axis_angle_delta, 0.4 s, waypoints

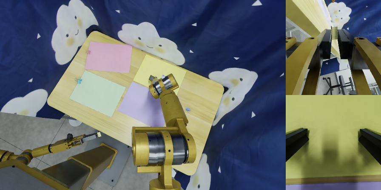R 672 -226 5, 48 -2 -88, -5 -100 0, 85. L 189 -2 30, 66 -75 0, -26 -23 94, 11. Camera 333 -240 893, 22 10 -97, 43 -90 1

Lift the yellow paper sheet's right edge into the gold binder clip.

right position: 0.1 0.0 -0.1; rotation: -0.47 -0.69 0.55 0.4; gripper: 8.4
left position: 0.0 0.0 0.0; gripper: 0.5
